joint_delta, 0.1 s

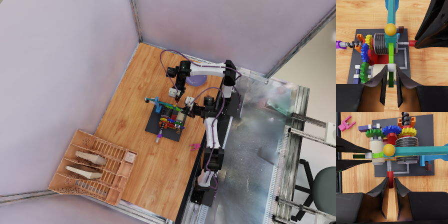R joints 11 100 91 -74 -48 -75, 309 -142 179, -7 74 -67, 100 1 -9, 11. L joints -74 114 93 -38 -63 -55, 256 -90 163, 92 3 -39, 2 -100 -2, 13. Camera 214 303 1349, 10 -28 -95, -94 -34 0

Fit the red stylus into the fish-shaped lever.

R499496500504493493489 L500500500500500500487
